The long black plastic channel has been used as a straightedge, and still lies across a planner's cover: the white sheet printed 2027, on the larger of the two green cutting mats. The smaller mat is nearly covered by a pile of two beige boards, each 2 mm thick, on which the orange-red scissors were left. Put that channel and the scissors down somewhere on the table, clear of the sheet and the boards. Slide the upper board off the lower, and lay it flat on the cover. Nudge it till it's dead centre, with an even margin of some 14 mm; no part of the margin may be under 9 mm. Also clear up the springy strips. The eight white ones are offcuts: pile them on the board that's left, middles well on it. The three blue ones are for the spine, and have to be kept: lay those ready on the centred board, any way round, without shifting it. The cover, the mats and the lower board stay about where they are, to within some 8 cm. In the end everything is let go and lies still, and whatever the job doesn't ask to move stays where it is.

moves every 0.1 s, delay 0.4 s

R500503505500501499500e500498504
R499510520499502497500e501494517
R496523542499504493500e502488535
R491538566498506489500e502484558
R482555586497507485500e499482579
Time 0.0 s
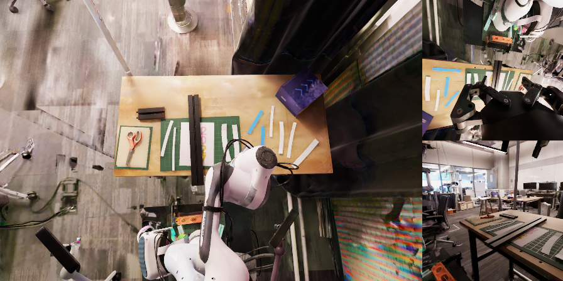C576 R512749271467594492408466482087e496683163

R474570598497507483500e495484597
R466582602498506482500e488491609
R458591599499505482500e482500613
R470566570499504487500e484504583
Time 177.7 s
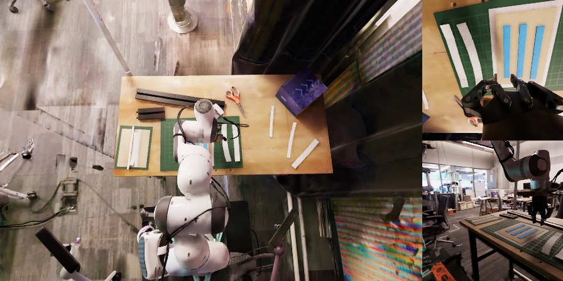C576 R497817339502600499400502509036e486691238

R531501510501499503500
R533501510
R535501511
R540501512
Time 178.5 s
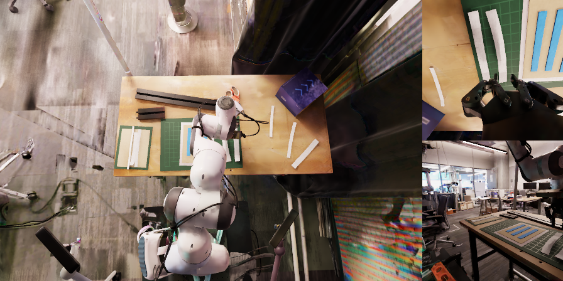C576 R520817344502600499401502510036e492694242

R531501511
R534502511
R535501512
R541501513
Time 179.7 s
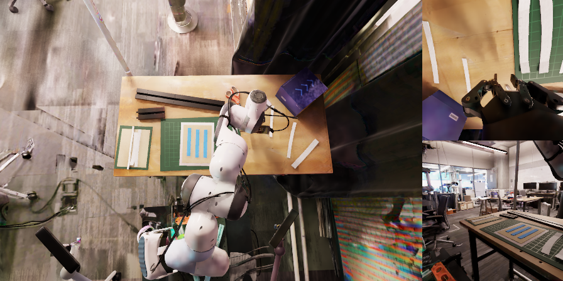C576 R553817350502600498401502512036e503705251

R532501514502498502500
R532505514502499502500
R530508514502498502500
R528509514502498502500
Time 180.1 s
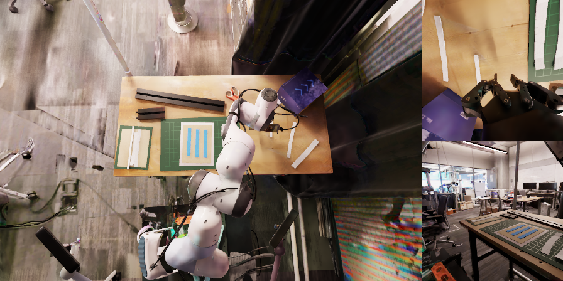C576 R564817352502600499401502512036e508710254

R526509513502498502500
R522507512502498503500
R517507512502498503500
R512507511502498503500
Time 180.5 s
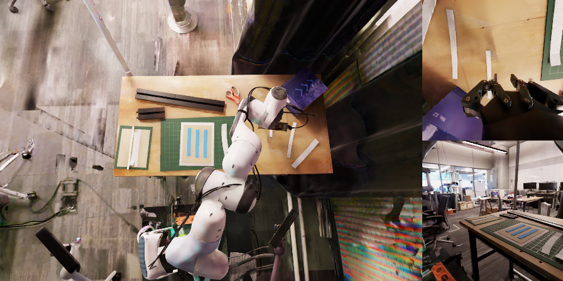C576 R575818354502600498401502513036e513716257

R509507511502498502500
R507507510503498502500
R506506509503498502500
R507506508503498503500
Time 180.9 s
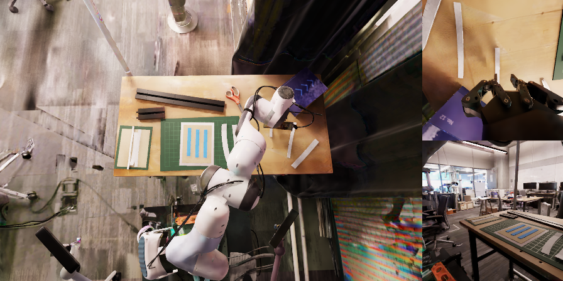C576 R582820356502600498401502513036e517722259

R507505507503498503500
R504503506503498503500
R502502506503498503500
R499500506502498503500
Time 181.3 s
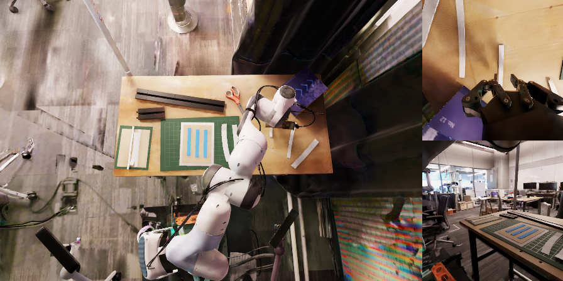C576 R584822357502600498401502513036e518726260

R498499506502498503500
R498499506503498503500
R498500505503498503500
R499500503502498502500
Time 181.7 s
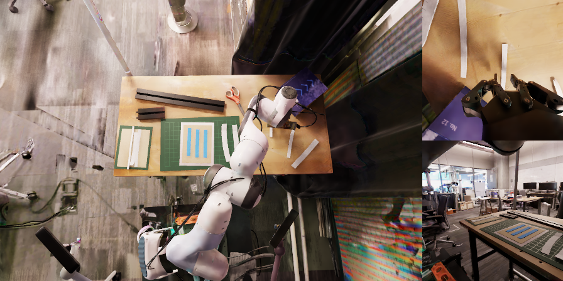C576 R586824357502600498401502513036e520728261

R500500502
hold
hold
hold
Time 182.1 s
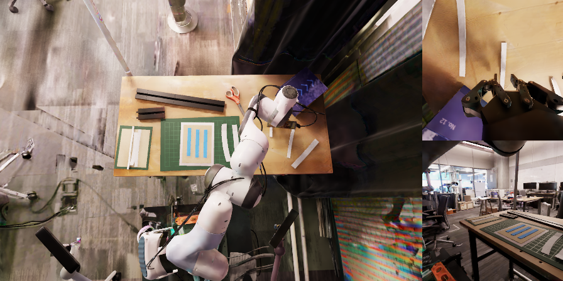C576 R586823358500600499401500512036e520729261

hold
hold
hold
R500507501
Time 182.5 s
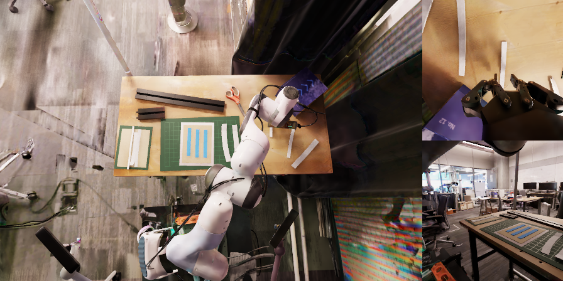C576 R585823359499600499401499511036e520729261

R500514501
R500516502
R500515502
R501512502
R501509502
R501506502
R501506502
R501507502
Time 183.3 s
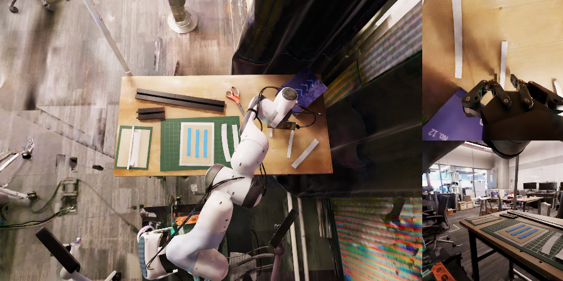C576 R585828358499600499401499511036e521731262

R501509502
R501509502501501500463
R501509502501501500463
R500509502501501500466
R498510501501500500476
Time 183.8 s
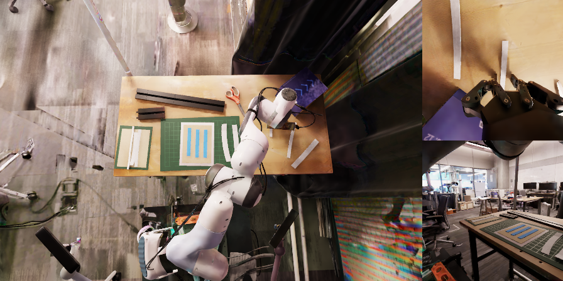C576 R585829359499600499401499511036e521731262

R497510501500500500485
R497510501500500500487
R497495501500500500487
R497479501500500500487
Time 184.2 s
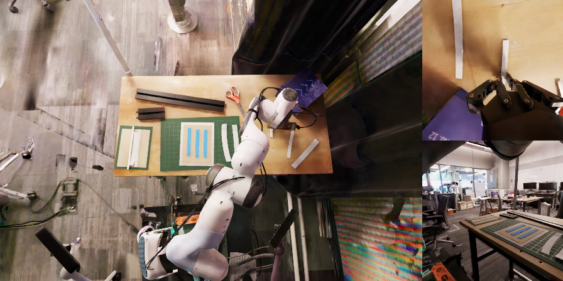C576 R586828359500600500401500511013e521731262

R482466498
R467455493
R453463486
R443475479
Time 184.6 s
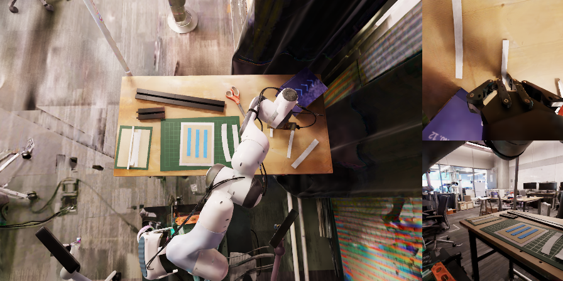C576 R586828359500600500401500511012e521731261

R441487473497502500490
R456495473498502499490
R459497472498502498490
R460497471498502498490
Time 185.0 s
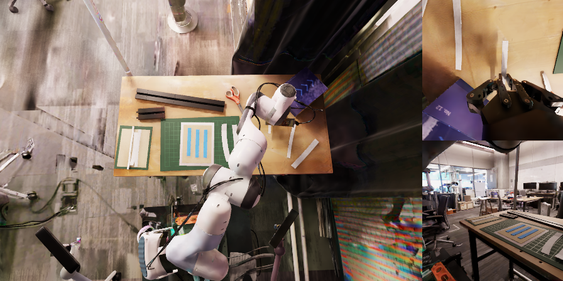C576 R577818362499600502400499509012e517724260

R455496471498503498490
R464495475498503497490
R461494475499502497490
R460494475499502497490
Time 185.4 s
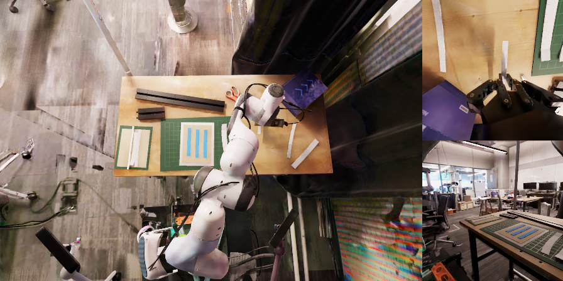C576 R565818359497600501400497508012e511715258

R455495473499502497490
R464495476499502497490
R462494476499502497490
R461494476500502498490
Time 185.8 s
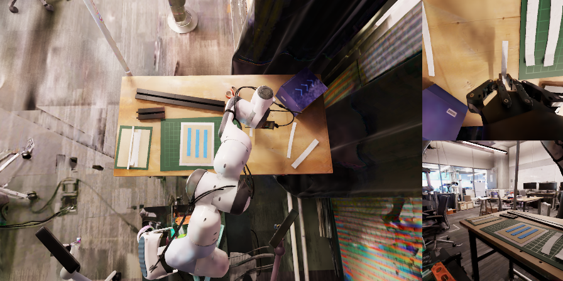C576 R554818356497600501400497508013e505709255

R456495475500502498490
R465495477500502497490
R463495477500502497490
R461495477500502497490
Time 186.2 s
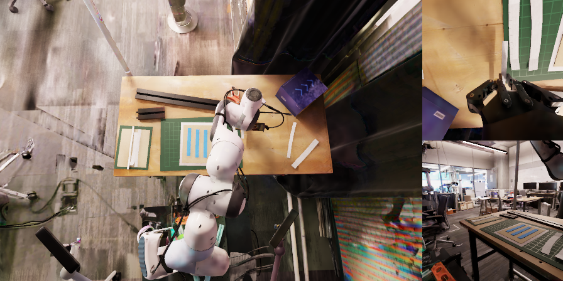C576 R542818354497600500400497507013e501704252

R456495476500502497490
R466495478500502497490
R464495478500502498490
R463495478501502498490
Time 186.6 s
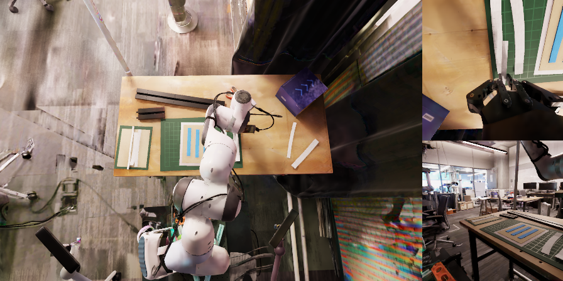C576 R531818351497600500400497507013e496700248

R459495477501502498490
R467495479501502497490
R465495479500502497490
R463495479500502497490
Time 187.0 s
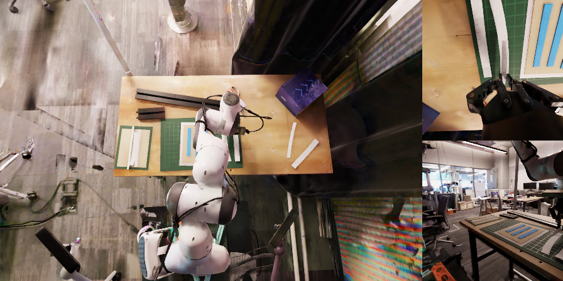C576 R519817348497600499400497506013e493697245

R459495478501502497490
R468495480501502497490
R467495480501502498490
R465495479501502498490
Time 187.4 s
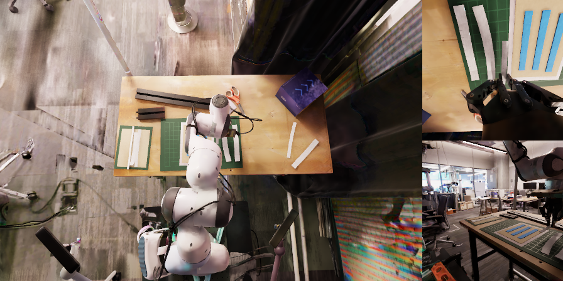C576 R507817345497600499400497506013e489694243

R460496479501502498490
R469496481501502497490
R467496481501502497490
R466496480501502497490
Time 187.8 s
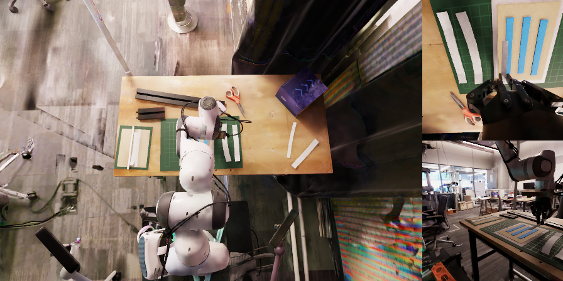C576 R494817342497600499400497506013e486692240

R461496479501502497490
R470496481502502497490
R469496482502501498490
R467496481502501498490
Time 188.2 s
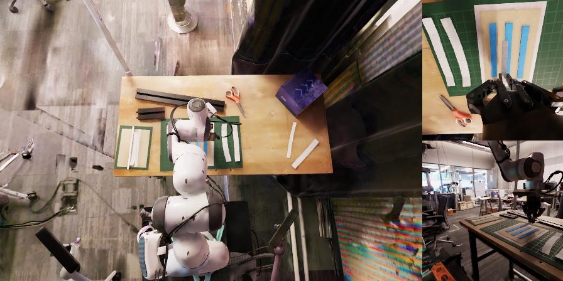C576 R483817340498600499400498506013e483691238

R463496480501502498490
R471496482501502497490
R469496482501502497490
R468496482501502497490
